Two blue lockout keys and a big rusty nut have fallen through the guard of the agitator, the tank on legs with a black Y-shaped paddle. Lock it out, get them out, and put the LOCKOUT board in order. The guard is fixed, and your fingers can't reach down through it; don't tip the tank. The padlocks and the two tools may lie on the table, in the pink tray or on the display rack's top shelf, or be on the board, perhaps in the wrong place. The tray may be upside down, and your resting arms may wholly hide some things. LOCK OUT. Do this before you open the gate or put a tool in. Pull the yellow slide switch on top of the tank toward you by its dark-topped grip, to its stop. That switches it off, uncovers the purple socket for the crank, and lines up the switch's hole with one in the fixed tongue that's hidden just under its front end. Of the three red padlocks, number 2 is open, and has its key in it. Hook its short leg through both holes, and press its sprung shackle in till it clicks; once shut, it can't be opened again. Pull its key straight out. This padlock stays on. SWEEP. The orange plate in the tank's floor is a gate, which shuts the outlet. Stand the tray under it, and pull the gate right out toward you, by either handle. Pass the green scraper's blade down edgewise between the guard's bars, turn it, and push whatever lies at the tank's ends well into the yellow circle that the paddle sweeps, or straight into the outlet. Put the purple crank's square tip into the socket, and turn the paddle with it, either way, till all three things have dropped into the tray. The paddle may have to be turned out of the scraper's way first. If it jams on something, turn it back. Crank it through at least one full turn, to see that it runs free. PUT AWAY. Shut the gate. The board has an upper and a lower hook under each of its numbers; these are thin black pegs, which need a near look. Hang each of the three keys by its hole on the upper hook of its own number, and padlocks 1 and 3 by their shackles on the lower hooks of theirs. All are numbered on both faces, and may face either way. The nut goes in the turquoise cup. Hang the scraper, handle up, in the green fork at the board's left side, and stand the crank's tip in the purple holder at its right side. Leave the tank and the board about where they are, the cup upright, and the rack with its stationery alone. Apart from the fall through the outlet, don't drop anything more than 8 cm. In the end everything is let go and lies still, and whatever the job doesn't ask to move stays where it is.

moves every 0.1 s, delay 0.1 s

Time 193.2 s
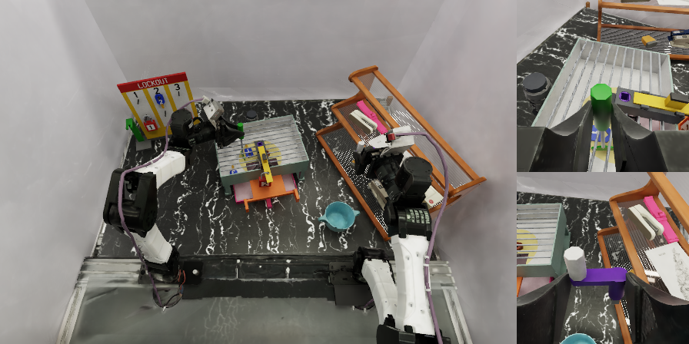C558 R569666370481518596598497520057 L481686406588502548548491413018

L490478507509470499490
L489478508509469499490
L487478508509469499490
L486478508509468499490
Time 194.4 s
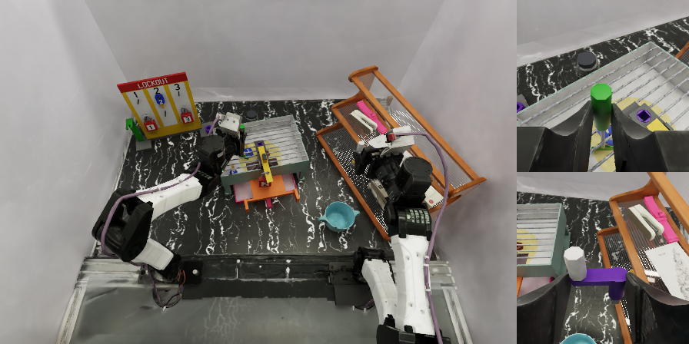C558 R569666370481518596598497520057 L480686404531504595595499469018

L483475503508468496490
L487475503508469496490
L488475502508469496490
L488475502508470496490
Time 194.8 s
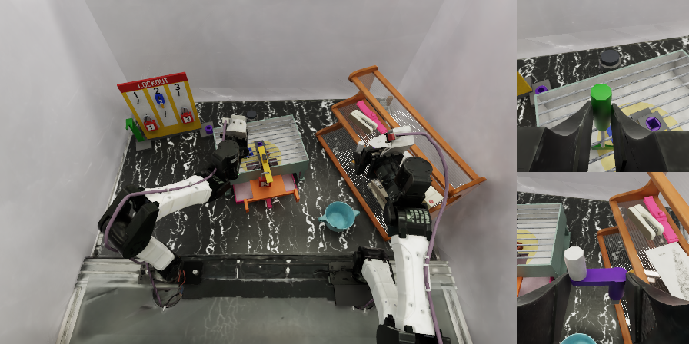C558 R569666370481518596598497520057 L478686403505503600600502495018

L490476501507471496490
L492476501507472495490
L495475502507480495490
L497475503507488494490
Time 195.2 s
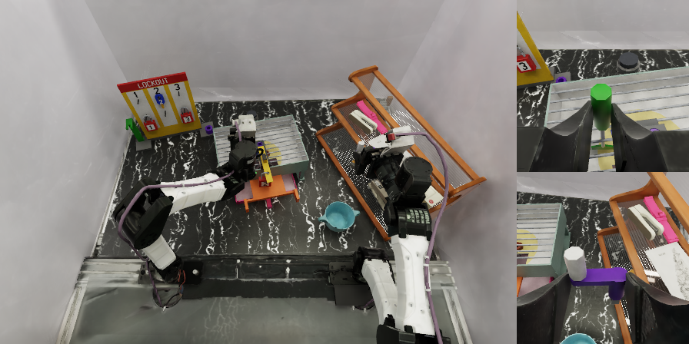C558 R569666370481518596598497520057 L479686402482502598598505518018

L499474504507495494490
L500474504507498494490
L502472504507499494490
L502471504508500493490
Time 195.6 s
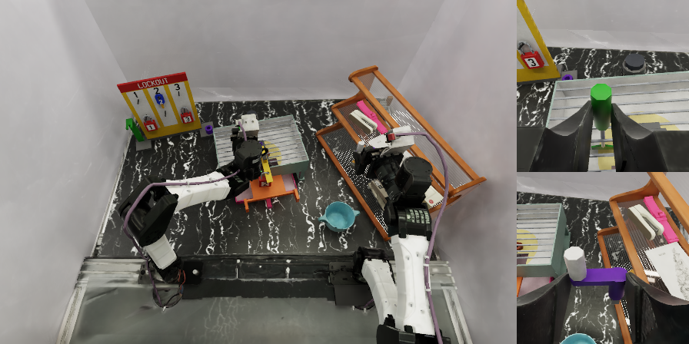C558 R569666370481518596598497520057 L478686402479502598598505521018

L502471504508500493490
L502471504508500493490
L502471504508500493490
L502471504508500493490
L502471504508500493490
L502472504508500493490
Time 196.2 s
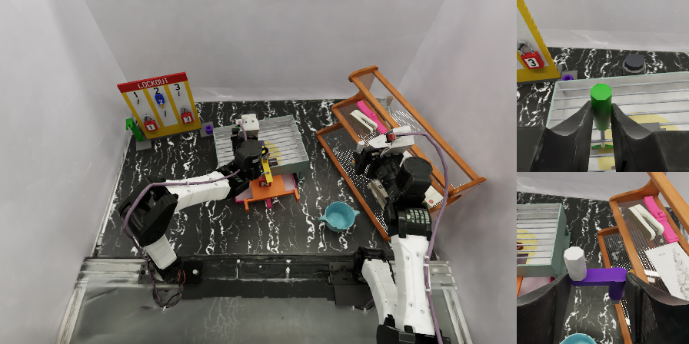C558 R569666370481518596598497520057 L479685402479501598598505521018

L501475503507500493490
L500480502506500494490
L500486501505500495490
L499489501503500496490
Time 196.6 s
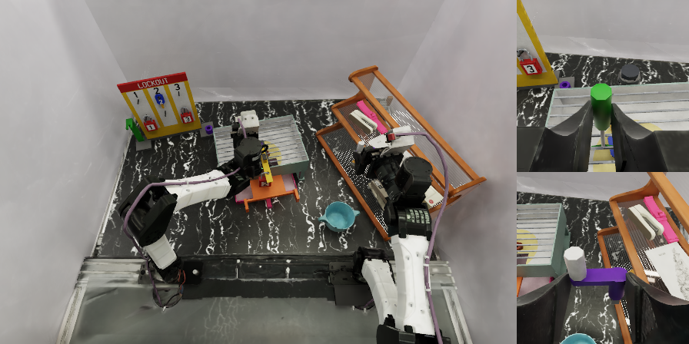C558 R569666370481518596598497520057 L480681403479498598598501521018

L498492500502500498490
L498495500
L499497500
hold
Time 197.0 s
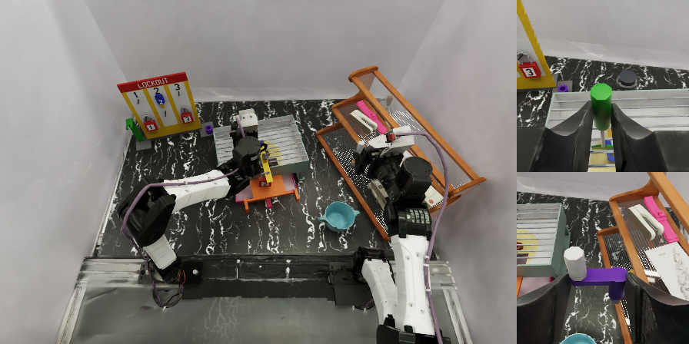C558 R569666370481518596598497520057 L480678403479496598598498521018

L500502500
L500502500
L500502500
L500502500
L500502500
L500502500
L500502500
L500502500
L500502500
L500502500
L500502500
L499499499
L498497498
L498495498
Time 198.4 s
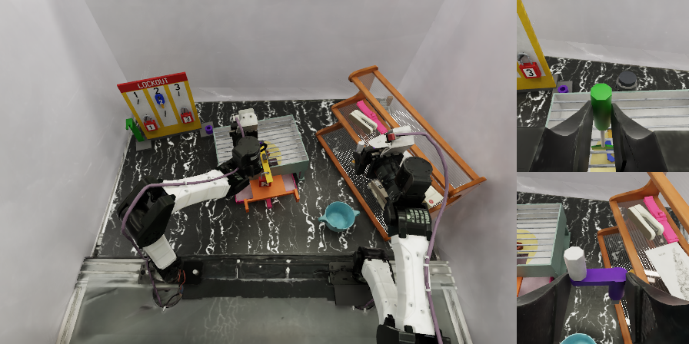C558 R569666370481518596598497520057 L480679403479497598598498521018

L497491498
L498488498
L498487498
L498487498
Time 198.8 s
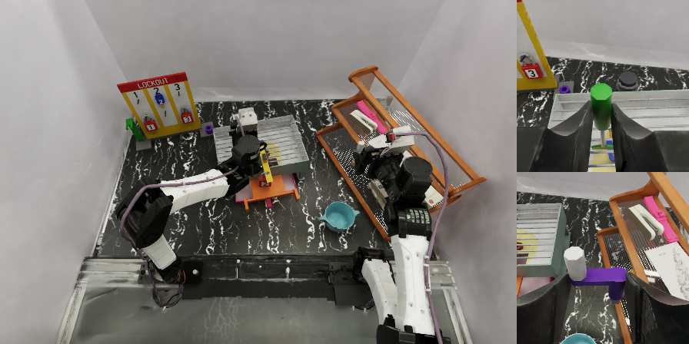C558 R569666370481518596598497520057 L479676403479497598598498521018

L498490498
L498490499
L499490499
L499489499
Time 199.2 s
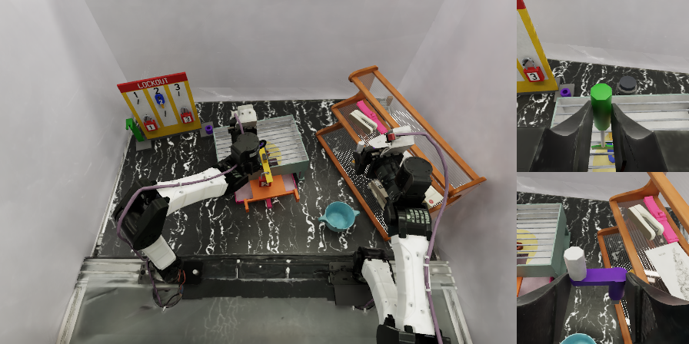C558 R569666370481518596598497520057 L479674402479497598598498521018

L499489498
L498488498
L498488498
L499491499
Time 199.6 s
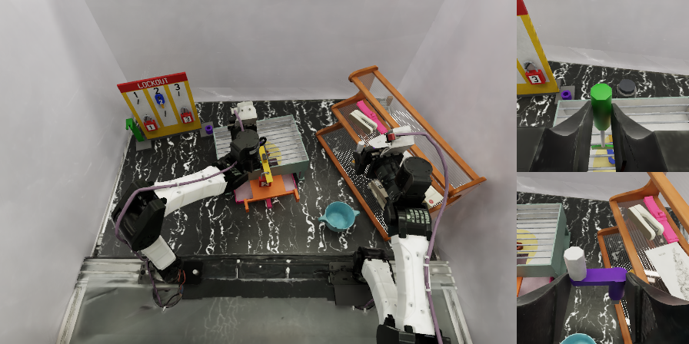C558 R569666370481518596598497520057 L479671402479497598598498521018

L499492499
L499492499
L498491499
L498488499
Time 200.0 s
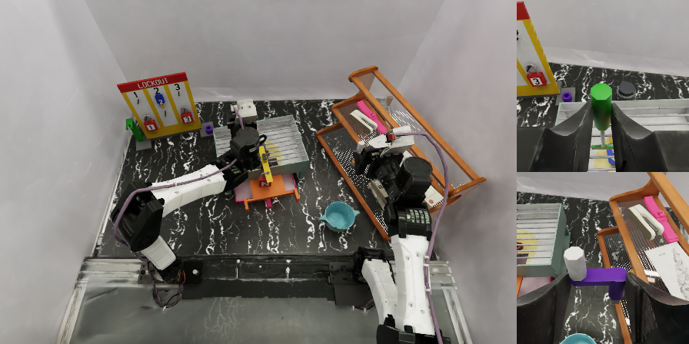C558 R569666370481518596598497520057 L479669402479497598598499521018

L498487498
L499487498
L499491498
L499495499
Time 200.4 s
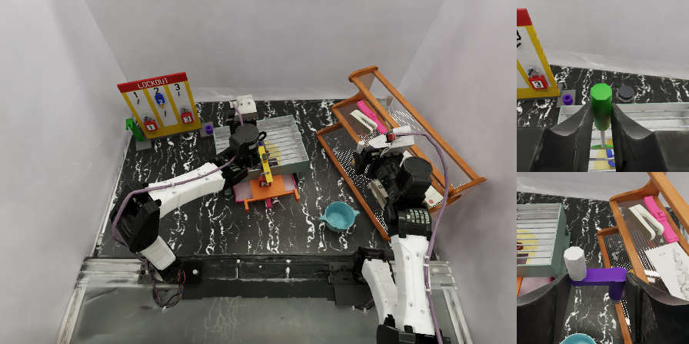C558 R569666370481518596598497520057 L479665402479496598598498521018

L498499499
L498499499
L499499499
L499498499
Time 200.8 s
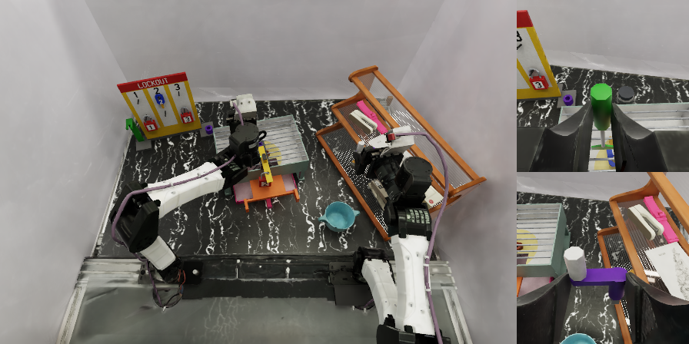C558 R569666370481518596598497520057 L479665402479497598598499521018

L499498499
hold
hold
hold
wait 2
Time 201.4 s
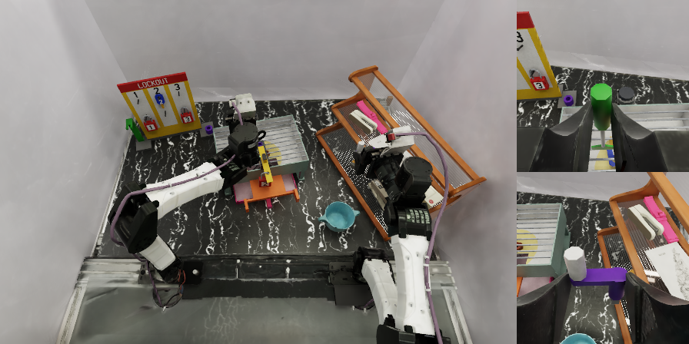C558 R569666370481518596598497520057 L479664402479496598598498521018

L500497500498499502490
L499493499497499503490
L499484499498499502490
L498479499500499500490
L491487485501498498490
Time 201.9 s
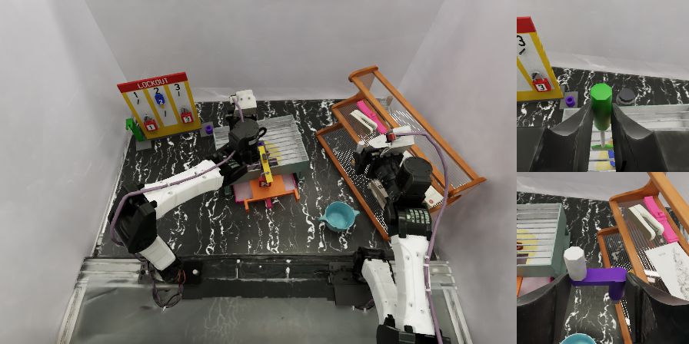C558 R569666370481518596598497520057 L479660402479497598598499521018

L484494472502497497490
L485501473502497498490
L484512469
L487519473
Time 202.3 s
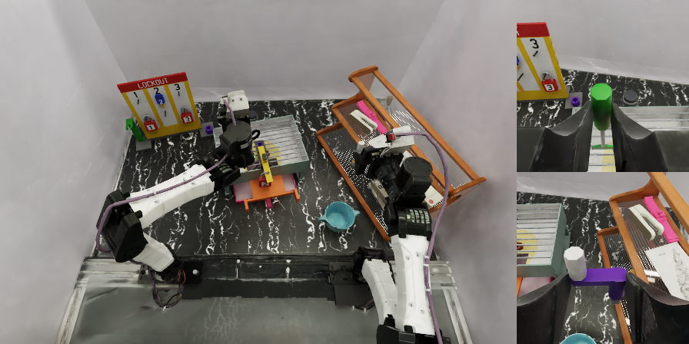C558 R569666370481518596598497520057 L474655395478495597597495522018

L487526473
L491519479
L493514482
L495514485500499499490
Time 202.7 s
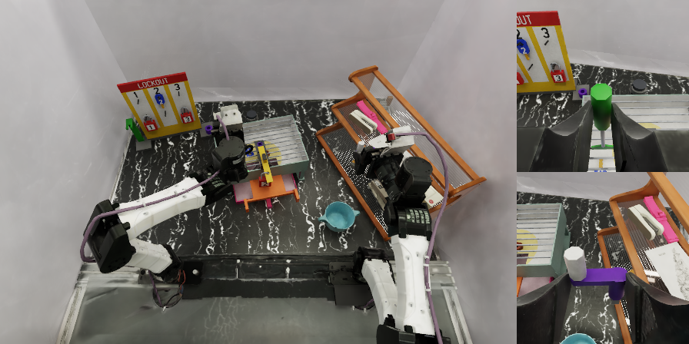C558 R569666370481518596598497520057 L470659388477495597597496523018

L495518485499500501490
L496518487
L497516489
L498515491499500501490
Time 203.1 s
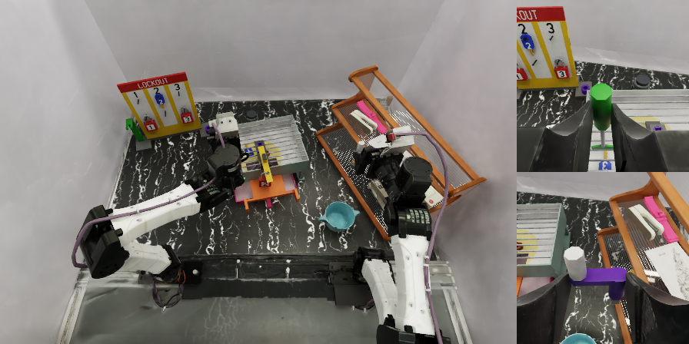C558 R569666370481518596598497520057 L468662384478495597597497522018

L499516491
L499516491498501502490
L499516492
L500514494
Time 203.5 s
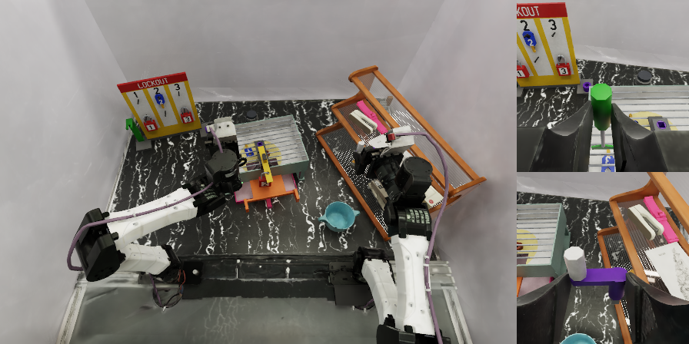C558 R569666370481518596598497520057 L467662381479495598598497521018

L501515496
L502515498
L502516498
L502515499
L502515499
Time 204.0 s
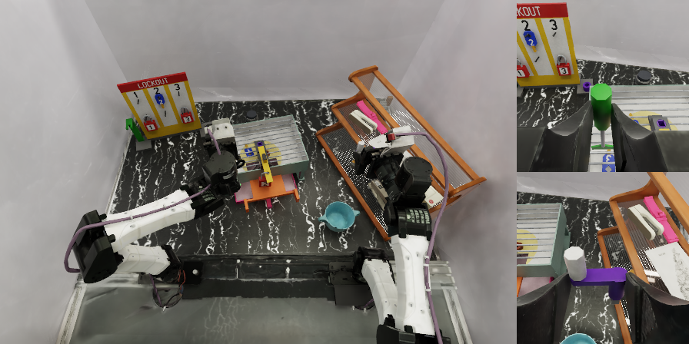C558 R569666370481518596598497520057 L467663381479495598598497521018

L502513499
L502508500
L502505500
L502503501
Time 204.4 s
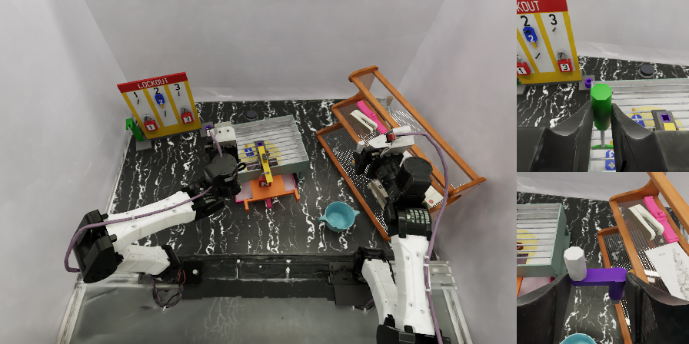C558 R569666370481518596598497520057 L467665380479496598598499521018

L502502501
L502502501
hold
hold
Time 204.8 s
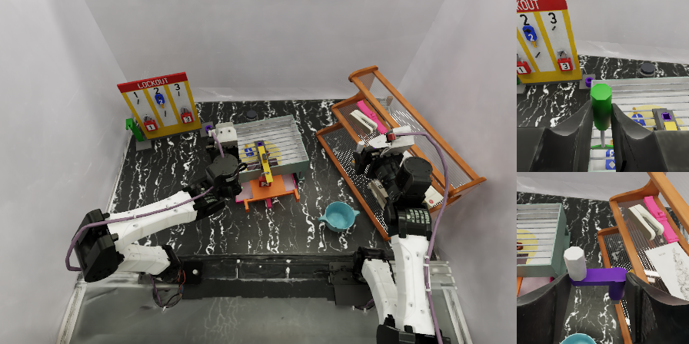C558 R569666370481518596598497520057 L467666380479497598598500521018

hold
L501502501501500497490
L503506501502500495490
L503511501502500495490
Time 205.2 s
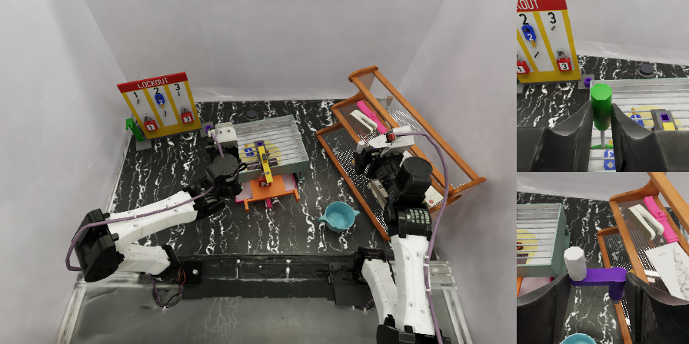C558 R569666370481518596598497520057 L467667380479496598598497521018

L503515501502500496490
L502517501502500497490
L501519501502500497490
L503521502501501499490
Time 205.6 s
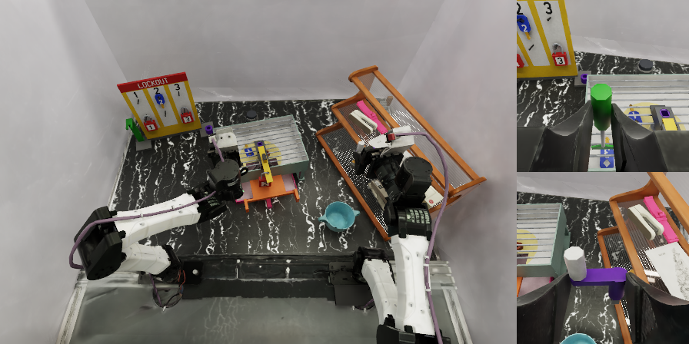C558 R569666370481518596598497520057 L468673380478496598598496521018

L504523502500503500490
L509518503499509502490
L514513503499516503490
L514505502499523502490
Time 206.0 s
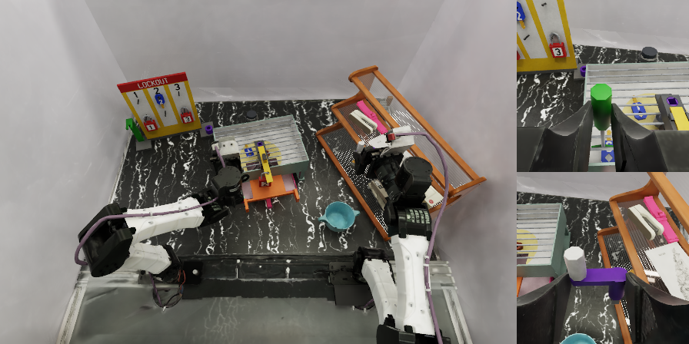C558 R569666370481518596598497520057 L469681380483498598598499517018

L512500501500527501490
L508494499501530499490
L508493497501531499490
L510496496500533501490
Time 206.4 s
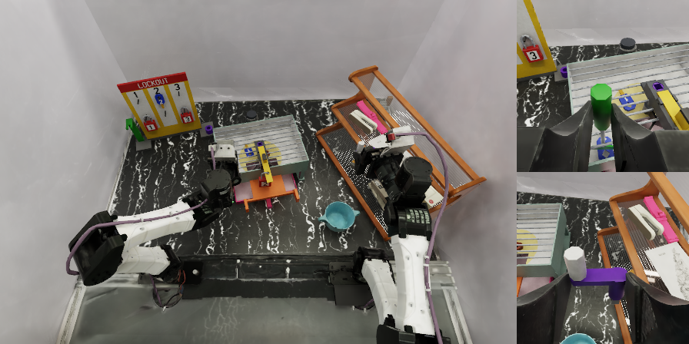C558 R569666370481518596598497520057 L470682381505497600600497495018

L513500495499534502490
L513500494499534502490
L514500492500534502490
L514499490501533501490
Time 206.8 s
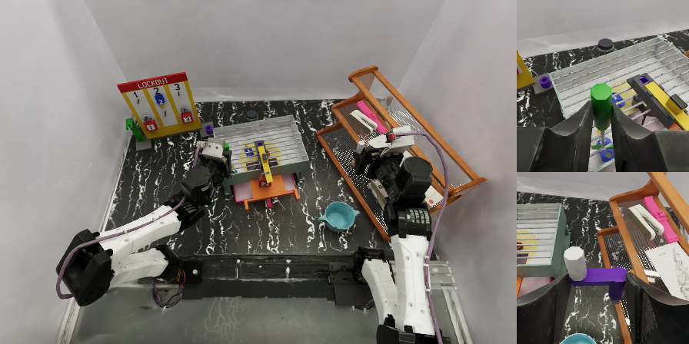C558 R569666370481518596598497520057 L469682382530498595595497470018

L514498488501533501490
L513496487502533501490
L512494487502533500490
L512493486503533500490
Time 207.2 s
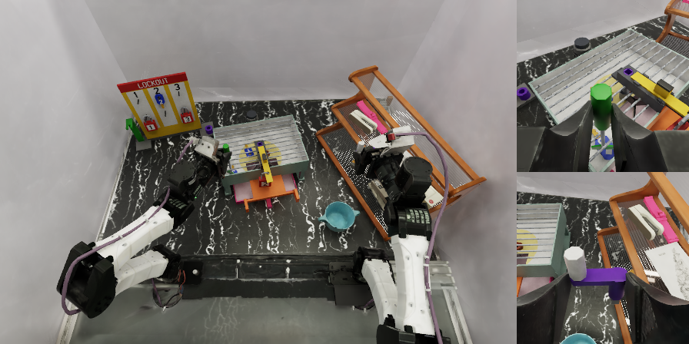C558 R569666370481518596598497520057 L470682383552498585585497448018

L512492485503533500490
L512492485504534500490
L511489486505534500490
L511485485506535499490
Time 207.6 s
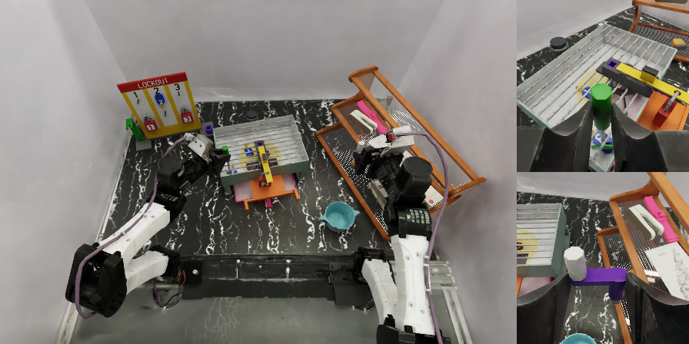C558 R569666370481518596598497520057 L470685382571500570570496429018

L510483485506535499490
L508483486506535500490
L507484487505535500490
L500485491505524500490
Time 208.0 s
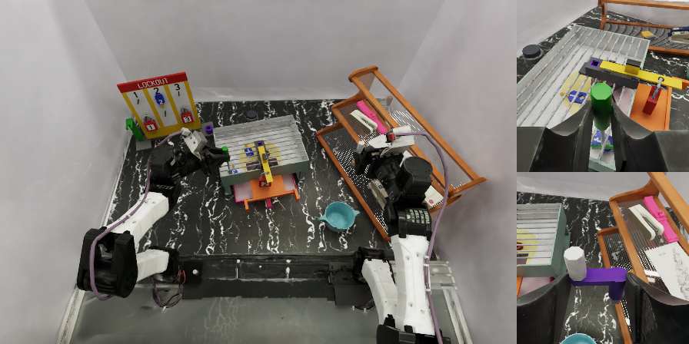C558 R569666370481518596598497520057 L471685383587499550550495414018

L494485494505514499490
L492485495506506499490
L492488496506504500490
L492492498506502500490
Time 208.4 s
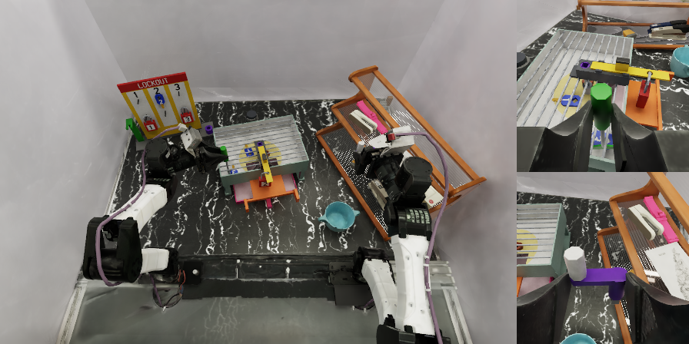C558 R569666370481518596598497520057 L470683382591497542542496409018

L493497499505501500490
L495501499503501500490
L497506498
L498508499499501500490
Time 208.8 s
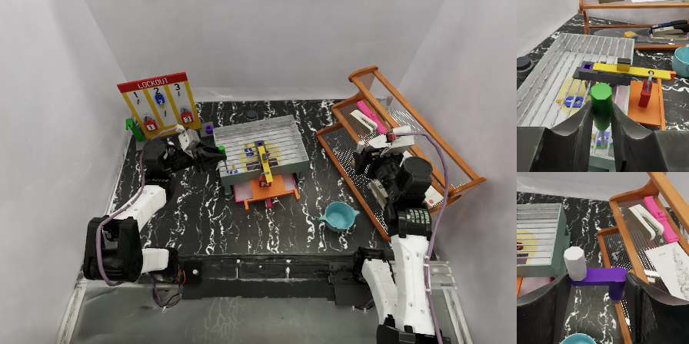C558 R569666370481518596598497520057 L469683382591495542542499409018

L498509499
L497507499
L497503499
L497500499
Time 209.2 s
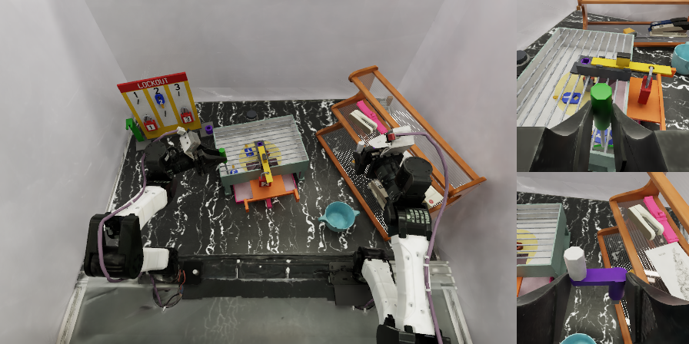C558 R569666370481518596598497520057 L469686382591496542542498409018

L498500499
L498500499
L497500499
L498500499
L498500499
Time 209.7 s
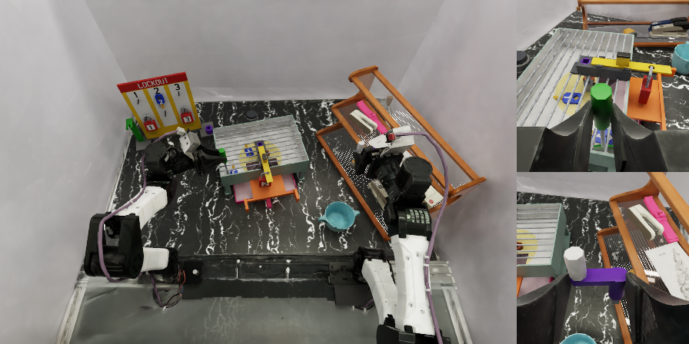C558 R569666370481518596598497520057 L468686382591496542541498409018

hold
hold
L499502501499500501490
L497503502498500502490
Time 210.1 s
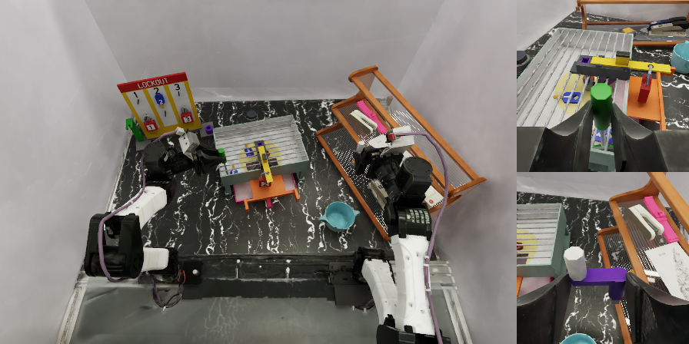C558 R569666370481518596598497520057 L468686382591496541541498409018

L499502504499499502490
L501501507499497502490
L509500509499497502490
L515500511499496502490
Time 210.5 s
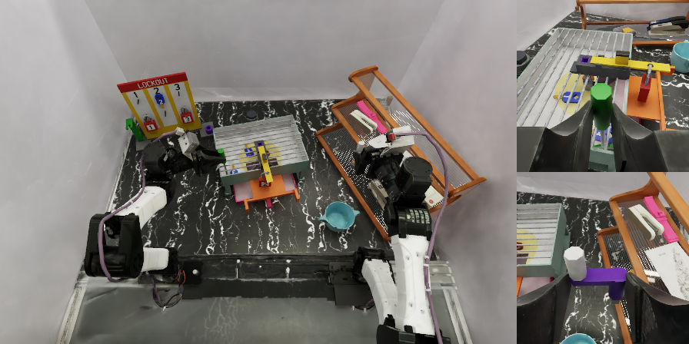C558 R569666370481518596598497520057 L468686382591496541541498409018

L520500513499496501490
L523500513499496501490
L523500514499496501490
L523500513499496501490
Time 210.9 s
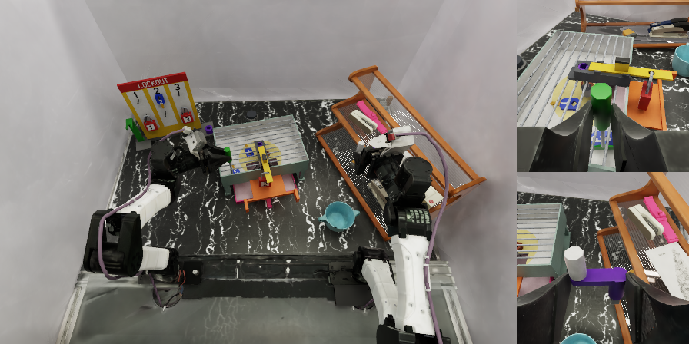C558 R569666370481518596598497520057 L474686383591496541541498409018

L523500513499497501490
L523500513499497501490
L523500512499497501490
L522500511499497501490
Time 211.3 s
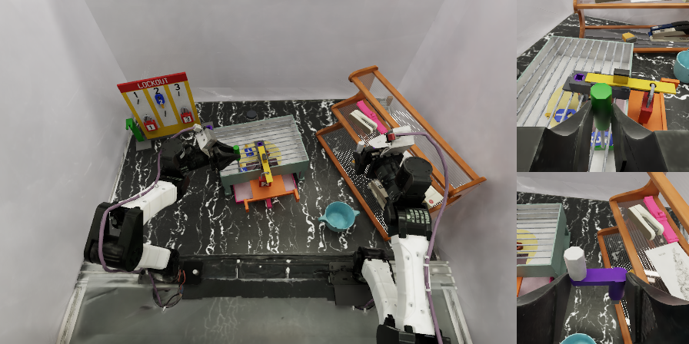C558 R569666370481518596598497520057 L481686385591496541541498409018

L517500510499497502490
L515500509499497502490
L513501508499497502490
L513501508
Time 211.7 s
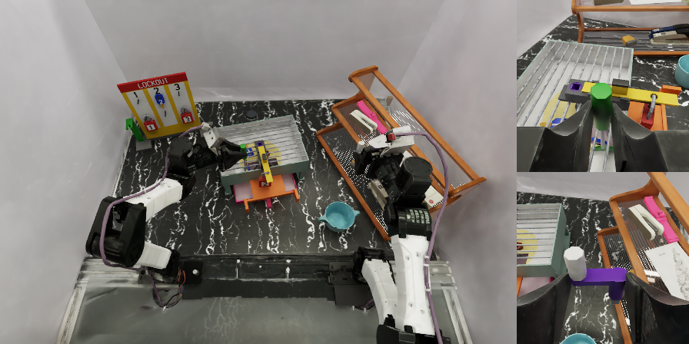C558 R569666370481518596598497520057 L485686386591497542542498409018

L513501507
L510501507
L510501505499500502490
L511501504
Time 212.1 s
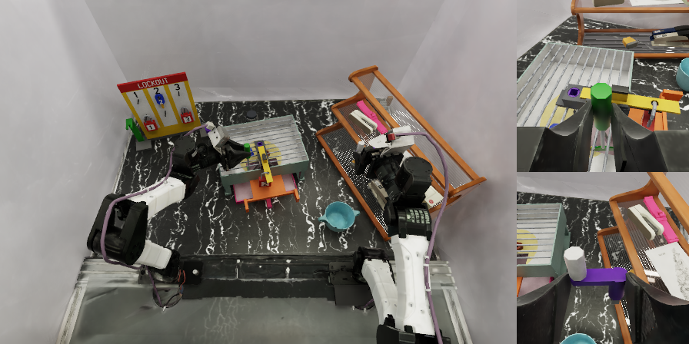C558 R569666370481518596598497520057 L488687387591497542542497409018

L510499504
L509493504
L506489505503500500490
L506489505503500500490
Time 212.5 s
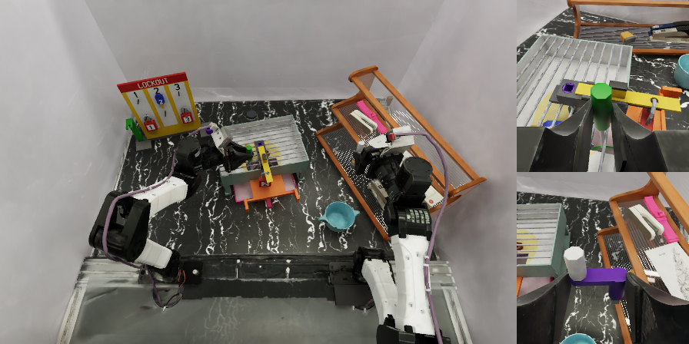C558 R569666370481518596598497520057 L489689386591500542541495409018

L506489505503500500490
L505489504503500500490
L504490503503500500490
L502493503503500500490
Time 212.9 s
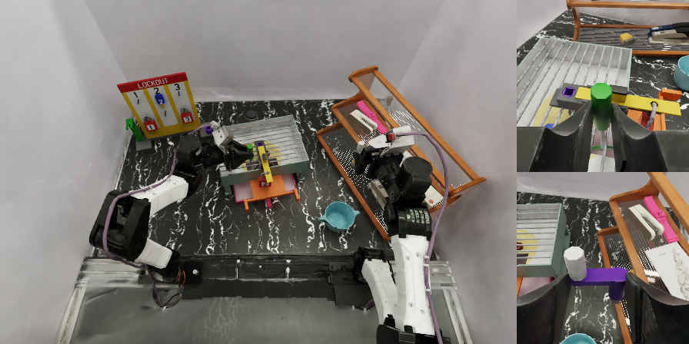C558 R569666370481518596598497520057 L490687387591499541541496409018

L501496502
L500498502
hold
hold
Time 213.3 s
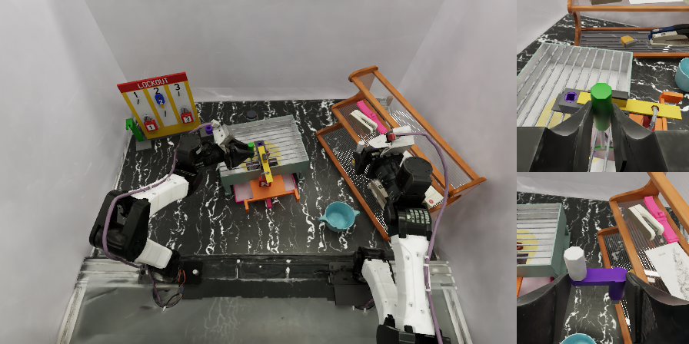C558 R569666370481518596598497520057 L490687388591499541541497409018

L493495497499501499490
L487490493498502498490
L483485493499501498490
L482480493
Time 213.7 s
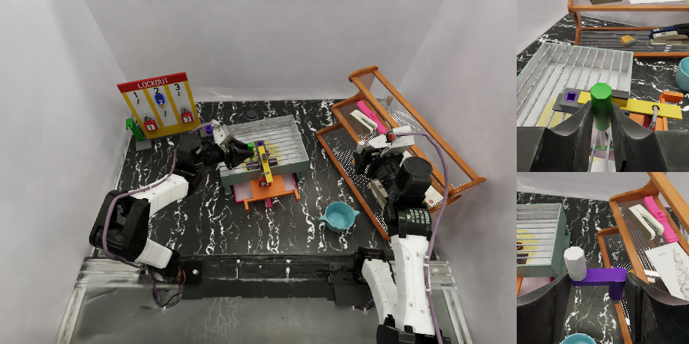C558 R569666370481518596598497520057 L489686388591499541541497409018

L485481498500497498490
L489486503499494498490
L492492504499488498490
L493494502499482498490
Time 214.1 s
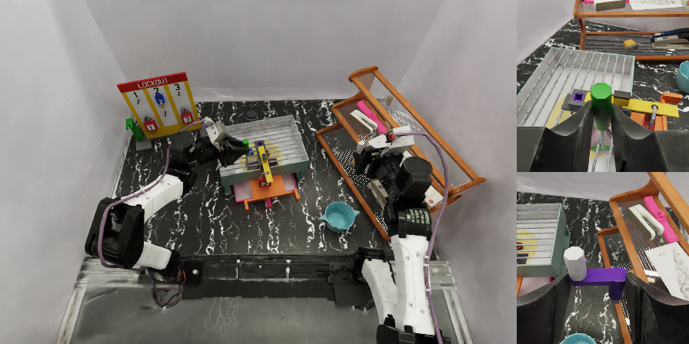C558 R569666370481518596598497520057 L486682388590497543543497410018

L492494502500476498490
L490496502501472499490
L488503503499471499490
L486510505497470500490
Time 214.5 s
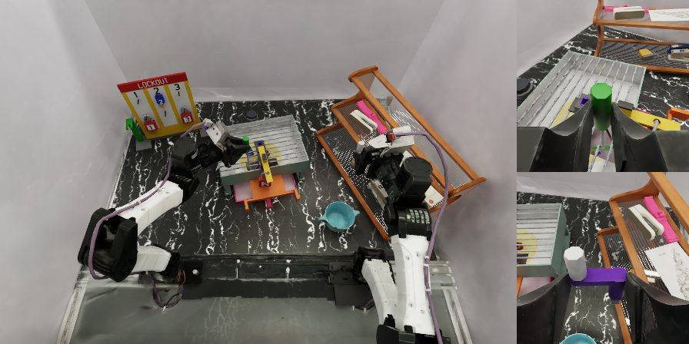C558 R569666370481518596598497520057 L487677387580494560560499420018

L485513505496470500490
L484512505497469500490
L484510503498469500490
L483509503498469500490
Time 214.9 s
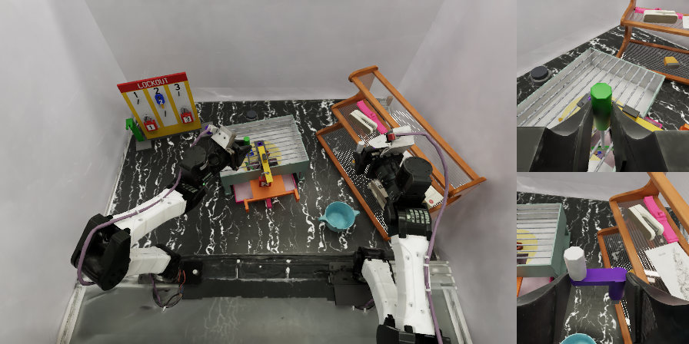C558 R569666370481518596598497520057 L487678387563494577577498437018

L481508503498469499490
L480508503499469499490
L480507503499469499490
L482507503499470499490
